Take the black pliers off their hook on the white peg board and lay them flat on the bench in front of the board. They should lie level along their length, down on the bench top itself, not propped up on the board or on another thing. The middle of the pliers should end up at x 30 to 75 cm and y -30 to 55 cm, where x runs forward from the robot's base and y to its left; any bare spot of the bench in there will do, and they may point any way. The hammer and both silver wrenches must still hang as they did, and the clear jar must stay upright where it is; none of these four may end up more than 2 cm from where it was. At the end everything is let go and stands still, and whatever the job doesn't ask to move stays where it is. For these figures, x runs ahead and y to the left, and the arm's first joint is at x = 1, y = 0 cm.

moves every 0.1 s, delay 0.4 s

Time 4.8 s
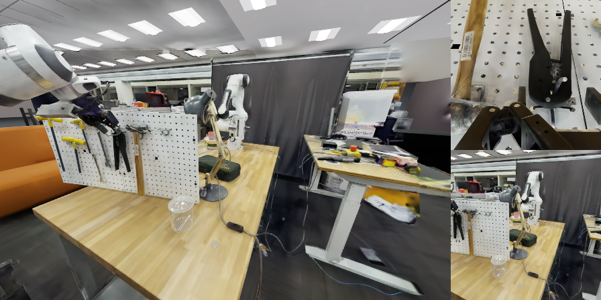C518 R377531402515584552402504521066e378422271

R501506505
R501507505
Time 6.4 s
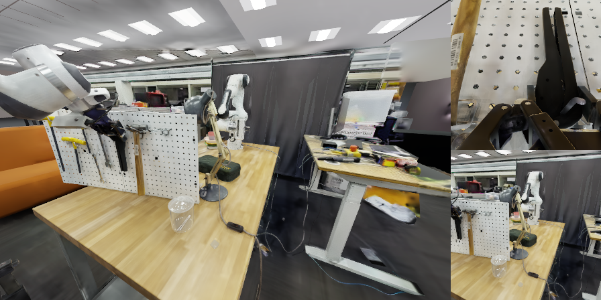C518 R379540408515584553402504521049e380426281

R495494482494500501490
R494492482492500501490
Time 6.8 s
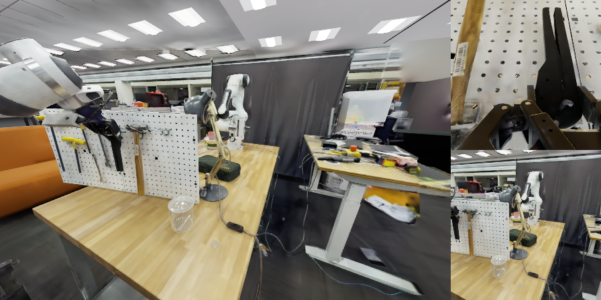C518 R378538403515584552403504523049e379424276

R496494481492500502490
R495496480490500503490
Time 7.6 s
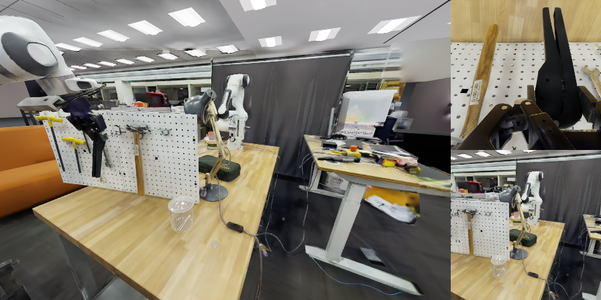C518 R374535388511595529403504522049e375420265

R497496494496500501490
R498498492496500501490
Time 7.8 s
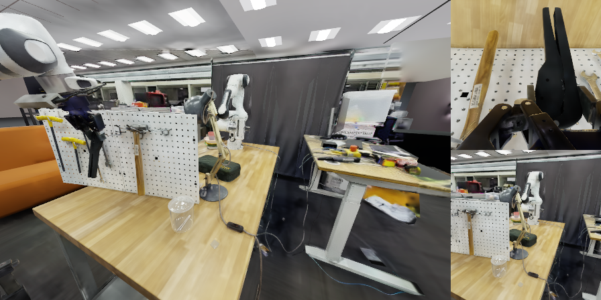C518 R373535386510596526403504522049e375420264

R498498492495500501490
R499497496497499501490
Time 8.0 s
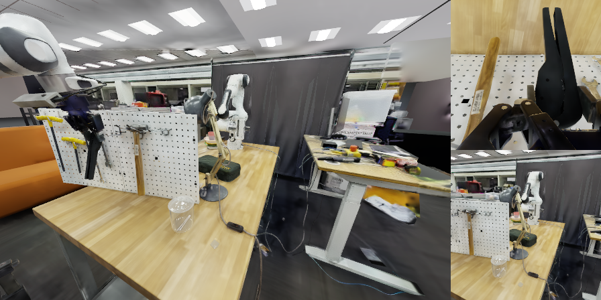C518 R373535385509597522403504522049e375420264

R500497499
hold
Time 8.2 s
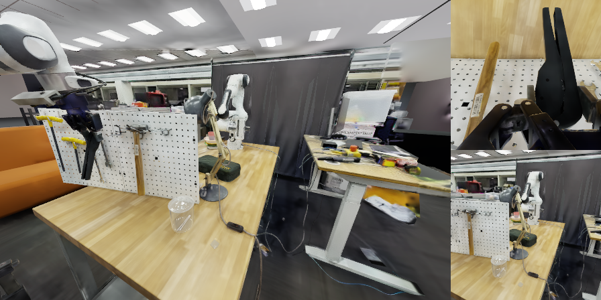C518 R373535383508598519403504522049e375420264

hold
hold
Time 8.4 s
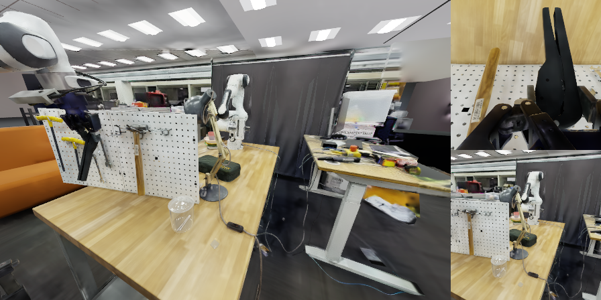C518 R372535382508598516402504522049e374420263

hold
hold
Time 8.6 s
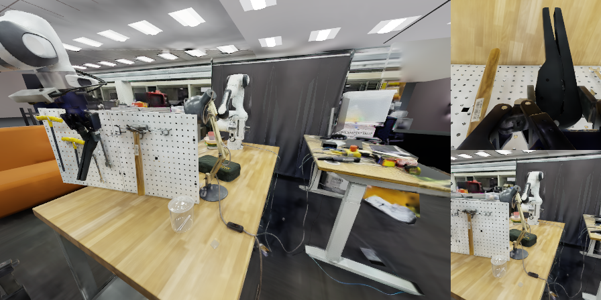C518 R372534382508598516402504521049e374420263

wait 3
R498502487495495498490
R495504474491489495490
R495507469489487493490
R497510472490487493490
R501517475489487494490
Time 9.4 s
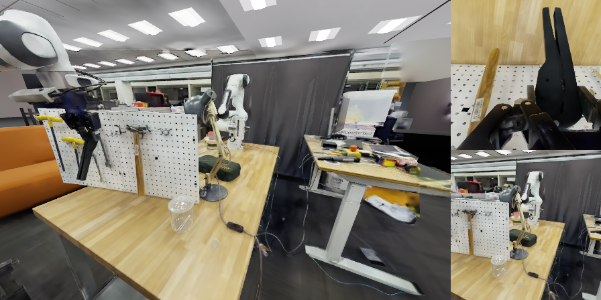C518 R372534381508599515402505519049e374420263

R502520478489487494490
R502523481489487494490
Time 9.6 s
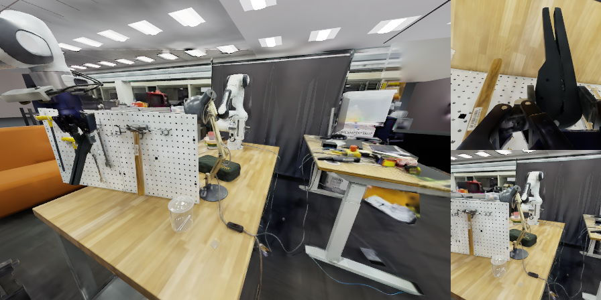C518 R371535375511599508401510510049e374420261

R502525483489487494490
R504526486489487494490
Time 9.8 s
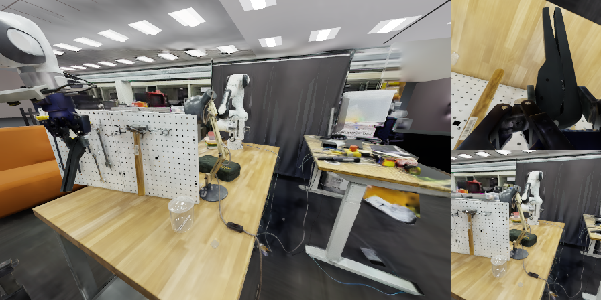C518 R371538368515599502401515498049e373420261

R505527489490487493490
R506528492490487493490
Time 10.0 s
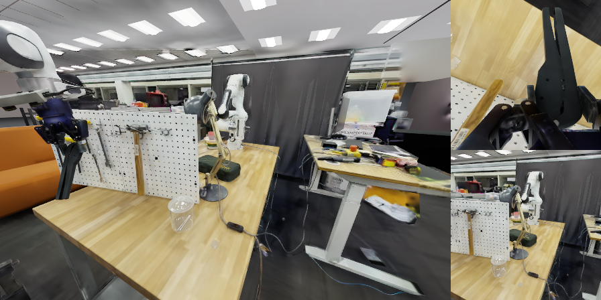C518 R371543364519598495403518487049e373420262

R506528493489487493490
R506528495489487494490
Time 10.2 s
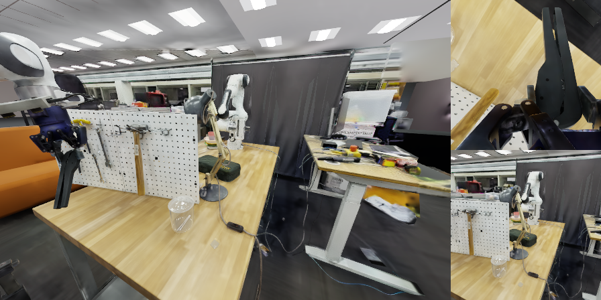C518 R371548360524597490405521476049e373421266

R506528497489487494490
R506529497490487493490
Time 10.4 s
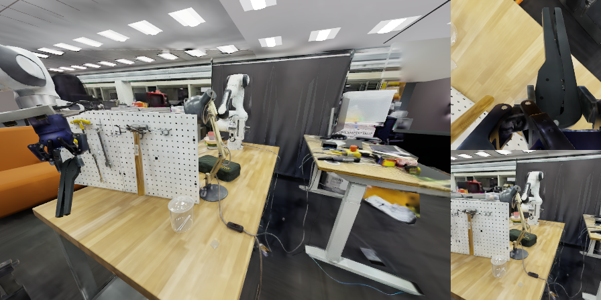C518 R373554357530594485409523465049e373422271

R507529499490486493490
R506529500489486493490
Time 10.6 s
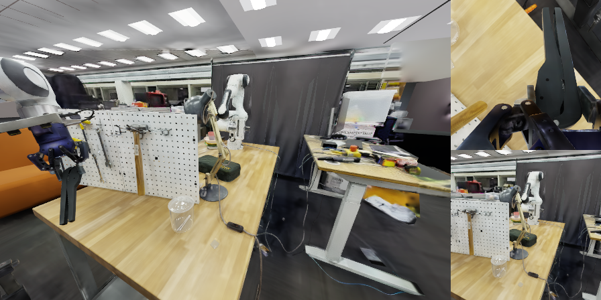C518 R374560355536591481415524454049e373424277

R507529501489487493490
R507529504490487493490
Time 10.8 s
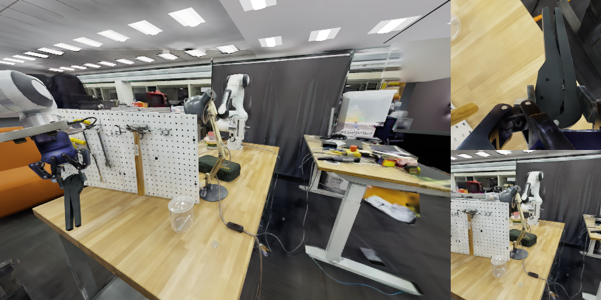C518 R375566354542588477421523444049e373427283

R507529504490487494490
R508528504489487493490
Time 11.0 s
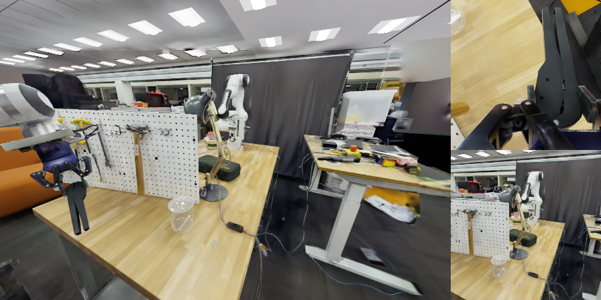C518 R376573353548584476429522434049e372431290

R507529506489487493490
R506530508490486493490
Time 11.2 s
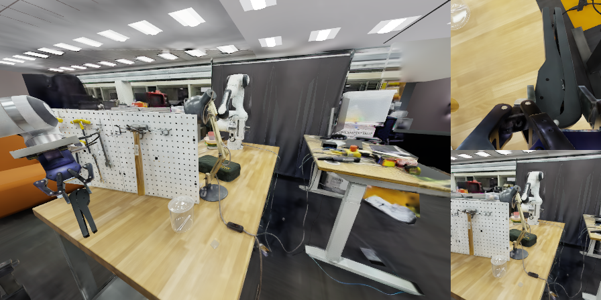C518 R377579353555580474437519425049e371435297

R506528509491487494490
R505515506494493496490
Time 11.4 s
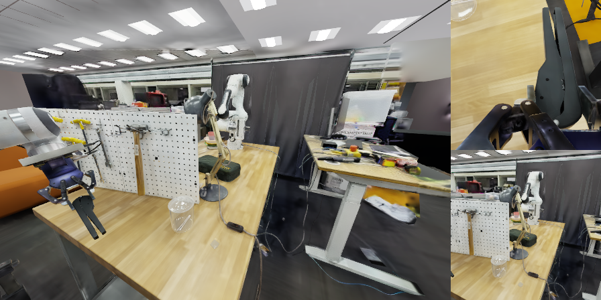C518 R379585353560575474445515418049e370440303

R503512507495494497490
R503511508494493496490
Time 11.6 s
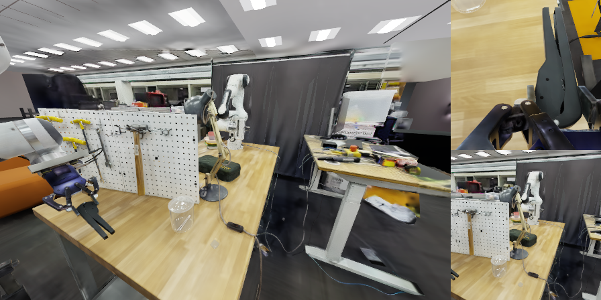C518 R380591354567570474455511412049e368446309

R502516506495493496490
R501515505496495497490
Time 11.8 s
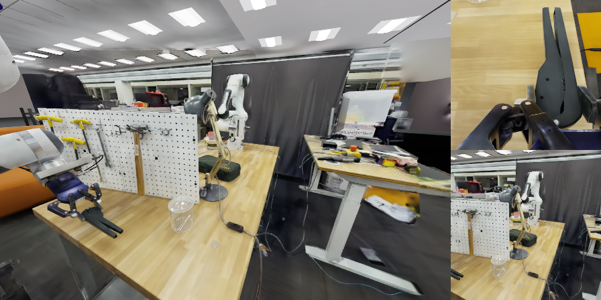C518 R381597355571566476462507408049e366452313

R502504504498497498490
R502502503
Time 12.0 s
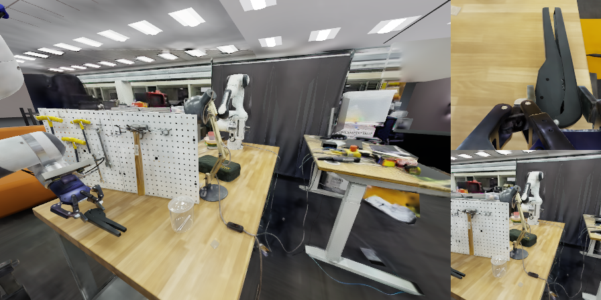C518 R382599357573564477467504406049e365455315

R500506501
R500509500
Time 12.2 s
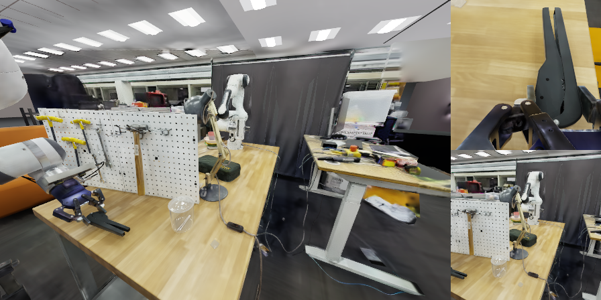C518 R382603358576561478471501404049e363459317

R501509501
R501507502
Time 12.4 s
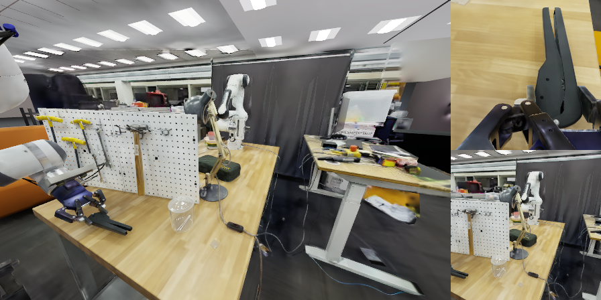C518 R382603358577560478473500404049e363460318

R500507501
R500505501
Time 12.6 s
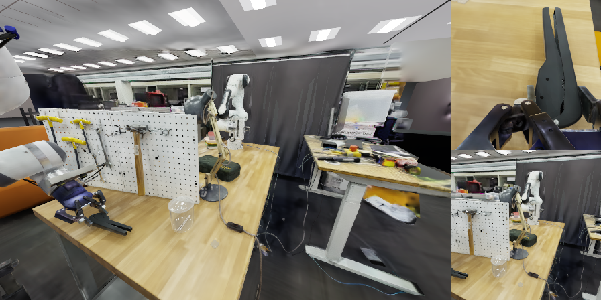C518 R382604358577560478473500404049e362461318

R500502501
hold
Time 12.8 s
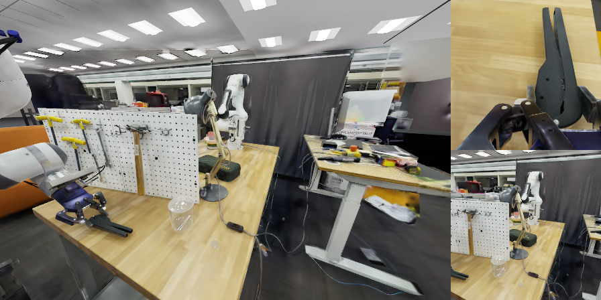C518 R382606358577560478473500404049e362462319

hold
R500499500500500500539
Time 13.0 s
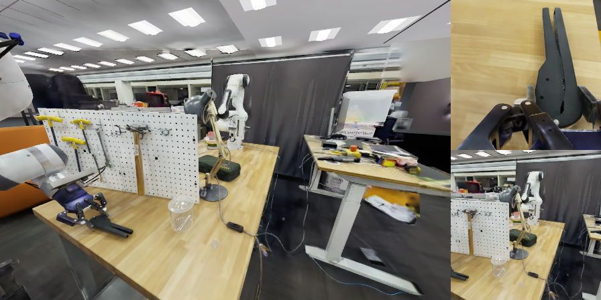C518 R382607358577560478473500404049e362463319

R500499500500500500539
R500498500500500500539
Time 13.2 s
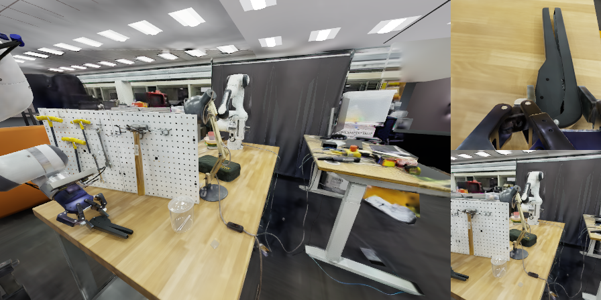C518 R382607358577560478473500404049e362464320

R499498500500500500531
R496483500500500500523
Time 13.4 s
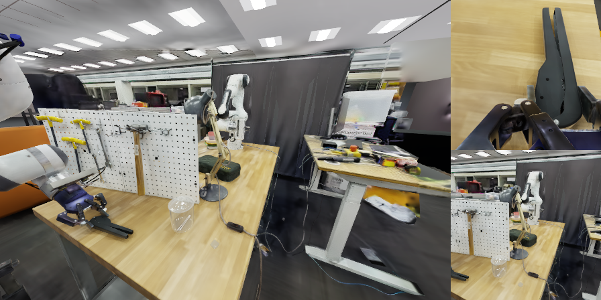C518 R382607358577560478473500404049e362464320

R493469501500500500514
R489453501500500501506
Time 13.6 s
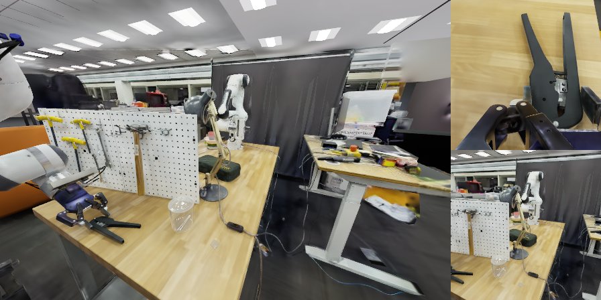C518 R382607359577560478473500404060e362463319

R488450501
R493472499
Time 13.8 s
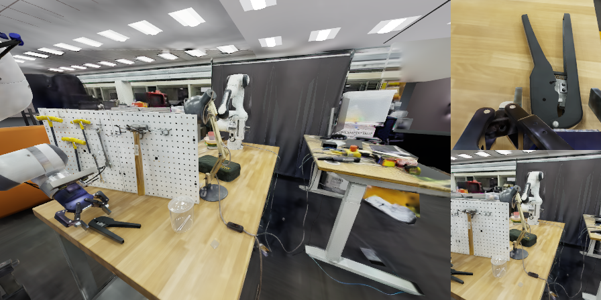C518 R382606359578559479473500404077e362462319

R498494498
R502509497
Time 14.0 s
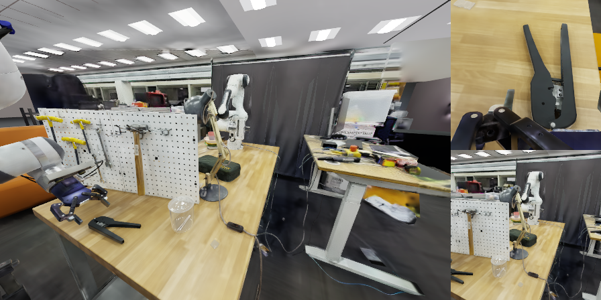C518 R380598360578559479473501404088e362457316

R500505501
R499497502
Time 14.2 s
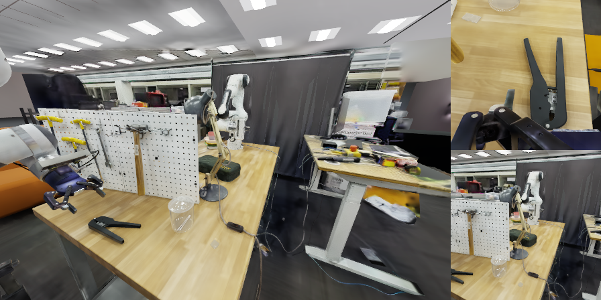C518 R378588360577560479473501404087e362451312

R499498499
R500501498
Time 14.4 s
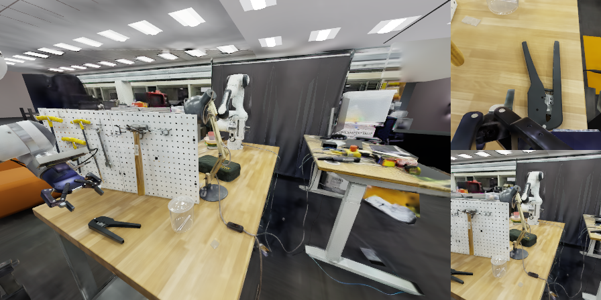C518 R378588359577560479473500404087e362450311

hold
hold
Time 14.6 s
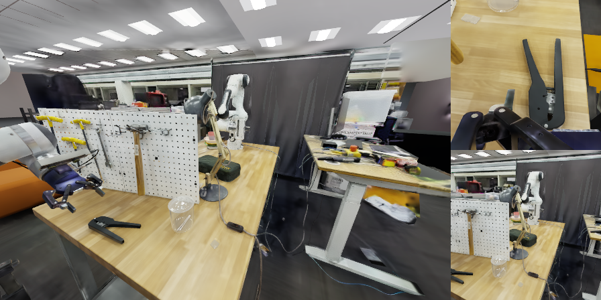C518 R378588360577560479473501404087e363451312

hold
hold
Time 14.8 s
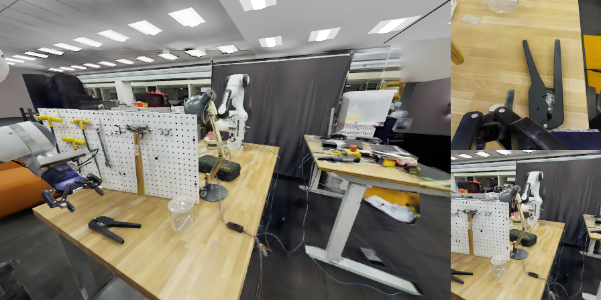C518 R378588360577560479473500404087e363451311

hold
hold
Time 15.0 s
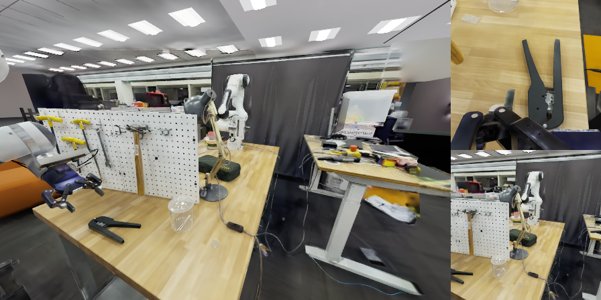C518 R378588360577560479473500404087e363451311

hold
hold
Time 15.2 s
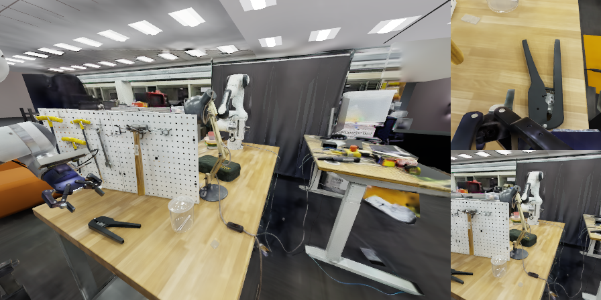C518 R378588360577560479473500404087e363451311

hold
hold
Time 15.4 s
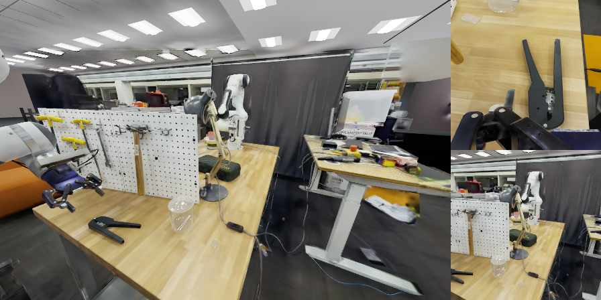C518 R378588360577560479473500404087e363451311

hold
hold
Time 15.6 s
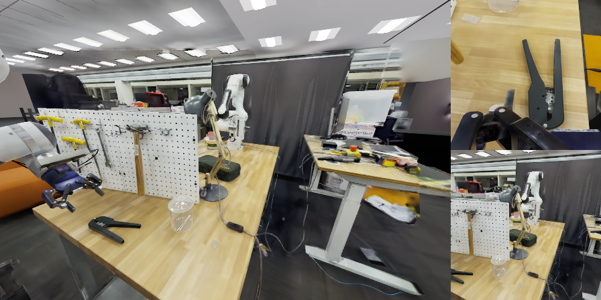C518 R378588360577560479473500404087e363451311

hold
hold
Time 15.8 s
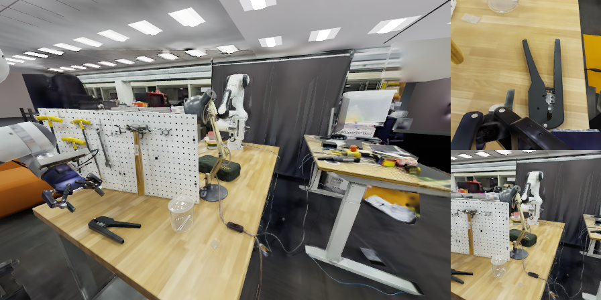C518 R378588360577560479473500404087e363451311

done
